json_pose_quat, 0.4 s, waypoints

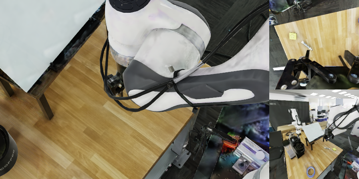R 398 -44 348, 1 -8 -100, 40 92 -7, 88. Camera 204 352 1173, 20 -41 -89, -90 -44 0
{"arm": {"position": [0.398, -0.044, 0.348], "rotation": [0.015, 0.202, 0.979, -0.038], "gripper": 0.088}}

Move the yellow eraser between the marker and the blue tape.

{"arm": {"position": [0.376, -0.167, 0.233], "rotation": [0.006, 0.238, 0.971, -0.016]}}
